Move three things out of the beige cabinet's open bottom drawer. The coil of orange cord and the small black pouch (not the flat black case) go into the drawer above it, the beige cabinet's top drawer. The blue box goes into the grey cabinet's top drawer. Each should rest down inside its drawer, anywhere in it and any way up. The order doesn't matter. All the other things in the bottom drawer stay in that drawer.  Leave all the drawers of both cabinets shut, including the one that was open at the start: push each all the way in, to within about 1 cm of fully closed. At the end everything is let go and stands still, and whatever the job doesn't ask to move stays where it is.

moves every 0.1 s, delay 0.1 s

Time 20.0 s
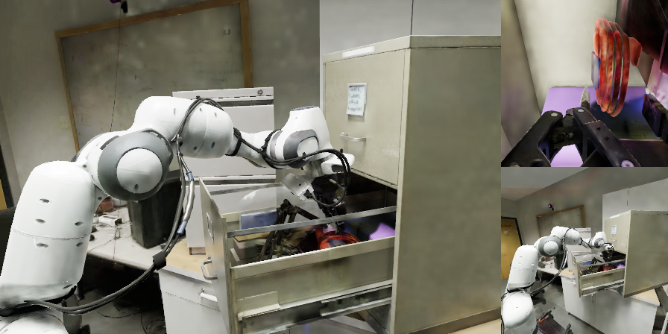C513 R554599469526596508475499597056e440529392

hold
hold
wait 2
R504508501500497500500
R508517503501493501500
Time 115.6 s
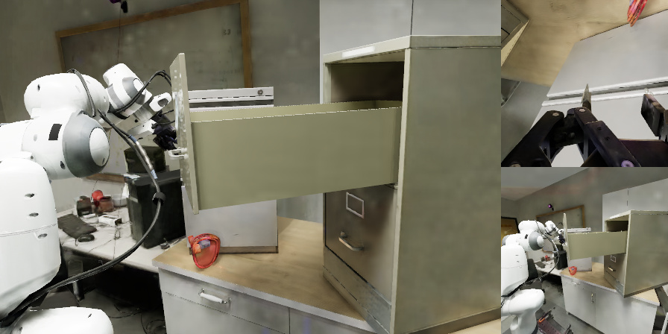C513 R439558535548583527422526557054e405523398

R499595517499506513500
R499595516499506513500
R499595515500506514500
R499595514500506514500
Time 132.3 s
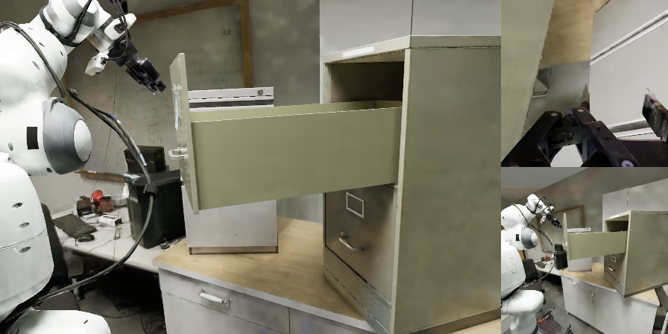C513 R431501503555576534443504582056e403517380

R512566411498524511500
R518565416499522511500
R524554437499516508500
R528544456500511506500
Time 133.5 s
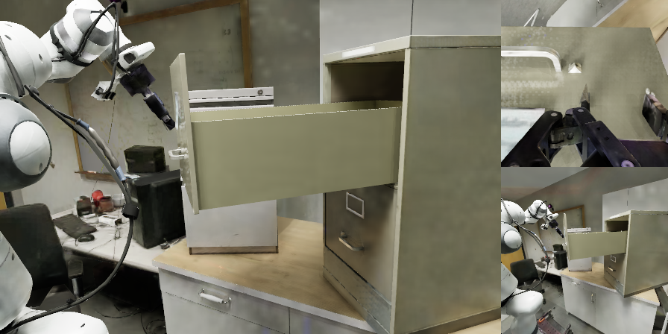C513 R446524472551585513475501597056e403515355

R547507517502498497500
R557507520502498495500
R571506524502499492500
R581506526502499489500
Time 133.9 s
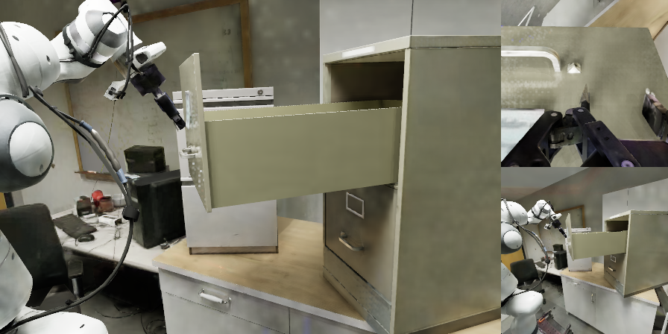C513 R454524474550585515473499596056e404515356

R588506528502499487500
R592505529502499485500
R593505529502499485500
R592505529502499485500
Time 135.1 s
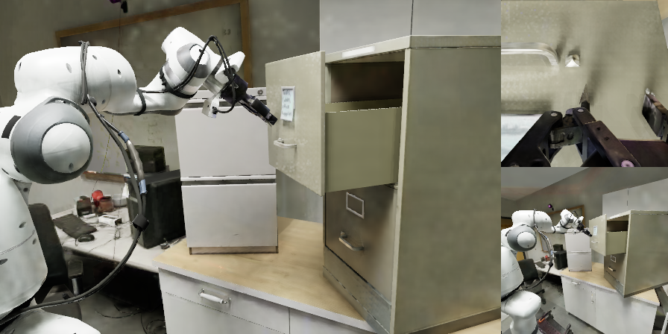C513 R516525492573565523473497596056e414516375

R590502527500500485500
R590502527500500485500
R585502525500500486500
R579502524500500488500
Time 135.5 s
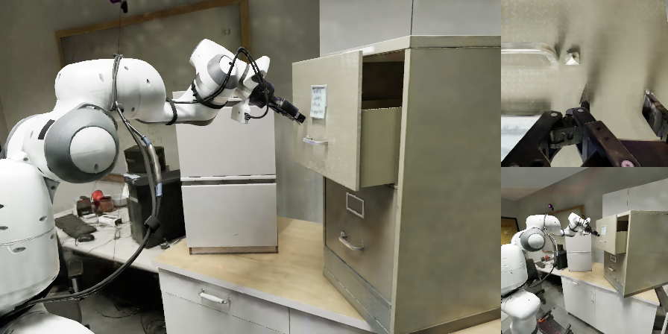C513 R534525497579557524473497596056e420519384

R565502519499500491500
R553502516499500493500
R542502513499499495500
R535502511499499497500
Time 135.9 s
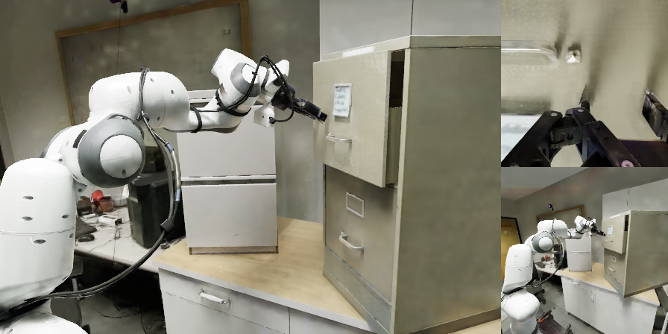C513 R552525502584549523474499597056e428526395

R530503510499498497500
R527503509
R525503508
R524503508
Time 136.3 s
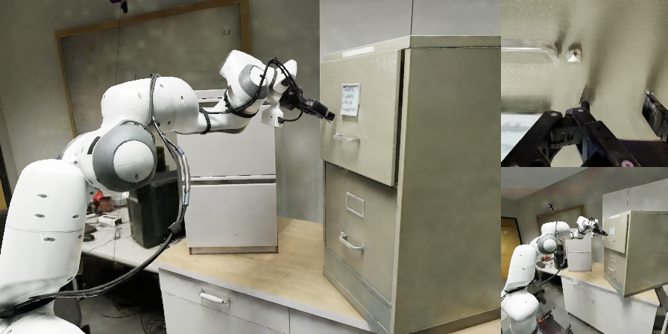C513 R557524503584549523474500596056e432529399

R523503508
R523503508
R523503508
R523503508
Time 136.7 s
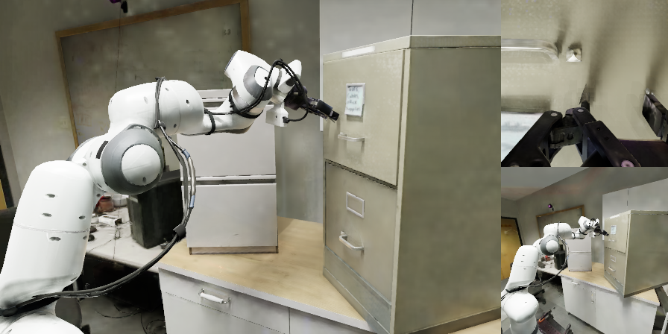C513 R561524504584548523473500596056e434531401

R523503507
R524503508
R524503508
R524503508501499497500
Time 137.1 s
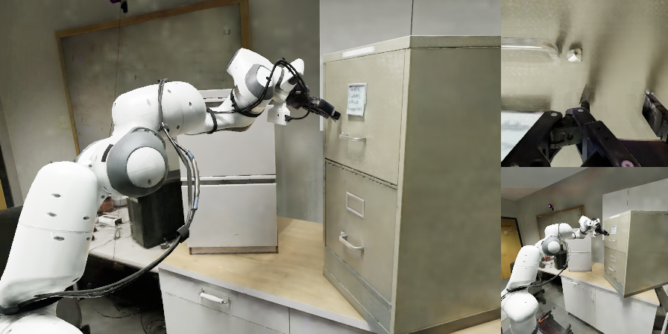C513 R561524505584550523473501596056e435533403

R524503508502499496500
R525503508502499496500
R525503508502499496500
R525503508502499496500
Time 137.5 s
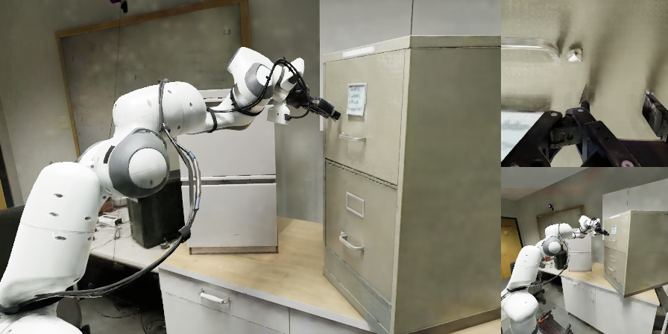C513 R561524505583551522474501597056e436533403

R525503508502498495500
R525503508502498495500
R525503508502498495500
R514502505502498495500
R502500502502498495500
R482496496502498495500
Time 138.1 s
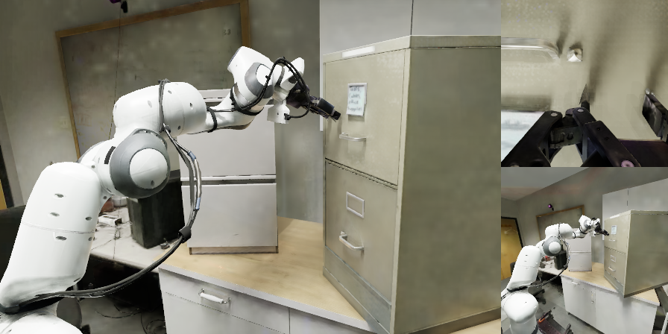C513 R561524505583551522474501597056e436533403

R462493491503498495500
R445492485502498498532
R431494481501498501532
R435499480500497502529
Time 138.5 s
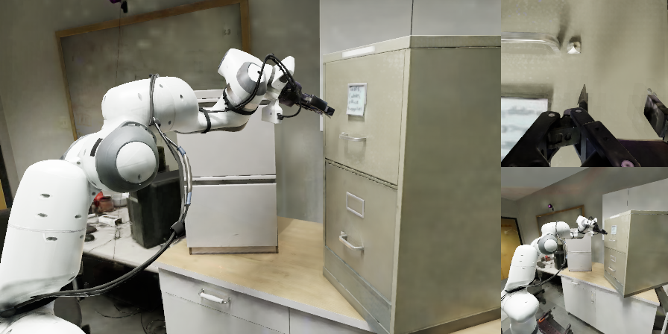C513 R555520504586546522475501597063e431528399

R444505480500498502520
R462511484499498503511
R475514489499498502500
R484514493
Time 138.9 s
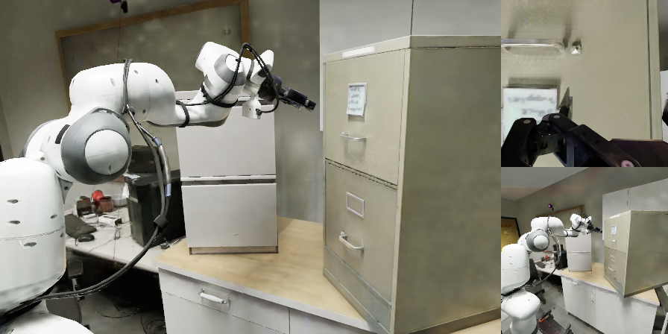C513 R542517500586546523474500597087e423522390

R488513497
R489511500
R489508501
R490506501
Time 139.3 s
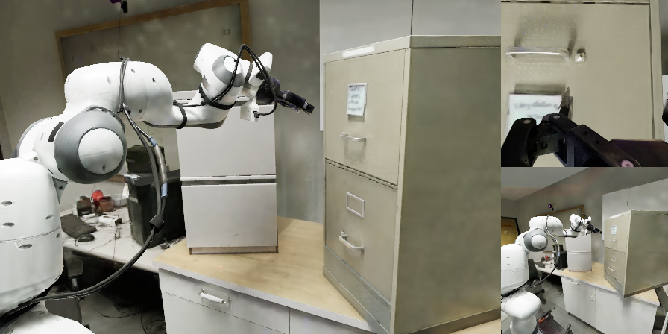C513 R541519498585547523474500597087e422521387

R493503501
R496502500
hold
hold
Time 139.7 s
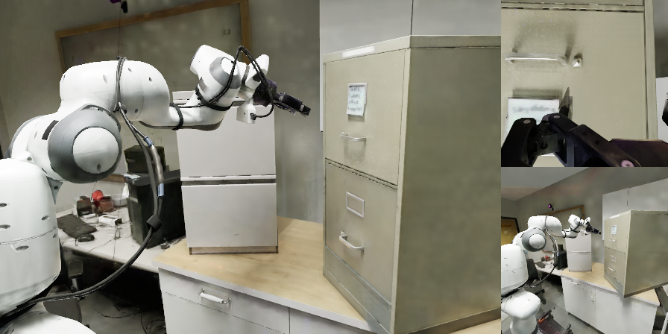C513 R538520498585547524472500596087e421520386

R501499501
R502499502
R502499501
R502499501
R502499501
R502499501
R502499501
R502499501
R502499501
R502499501
R502499501
R502499501
R502499501
R502499502
R501499502
R501500502
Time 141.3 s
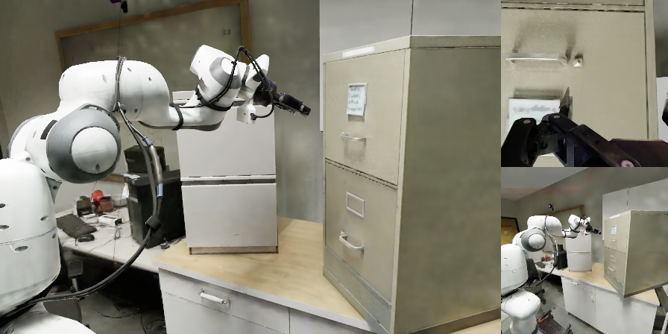C513 R539520498585547524472500596087e420520385

hold
hold
hold
hold
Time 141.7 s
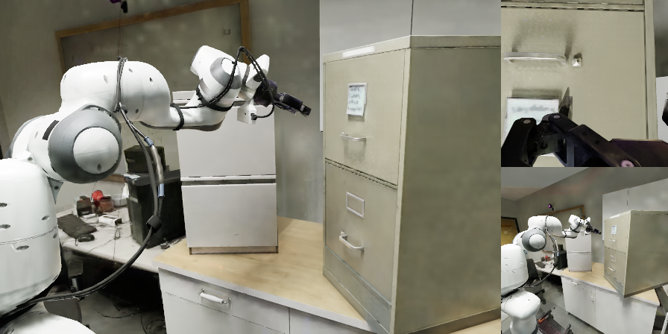C513 R539520498585547524472500596087e421520386

hold
hold
hold
hold
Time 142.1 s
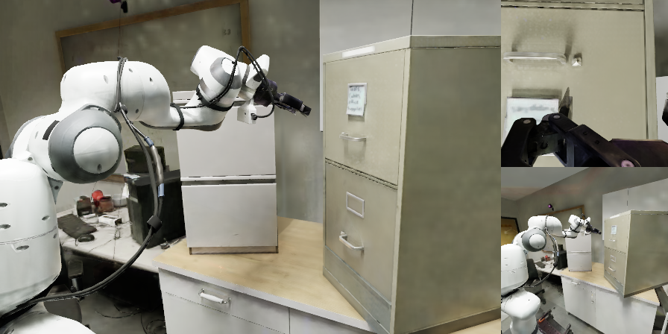C513 R539520499585547524472500596087e421520386

hold
hold
hold
hold
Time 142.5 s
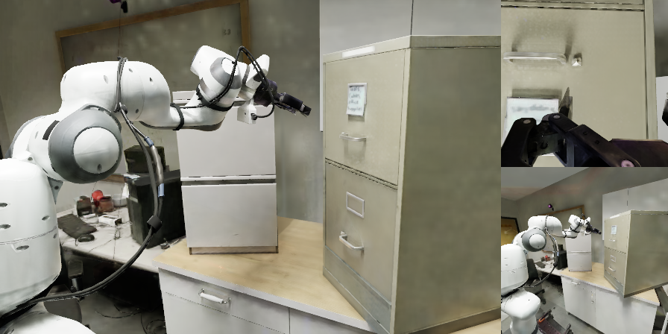C513 R539520499585547524472500596087e421520386

hold
hold
hold
hold
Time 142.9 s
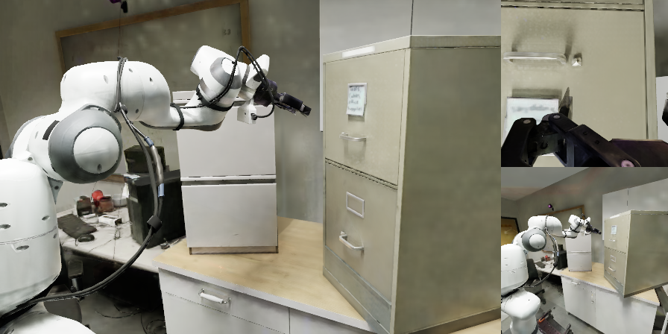C513 R539520499585547524472500596087e421520386

done
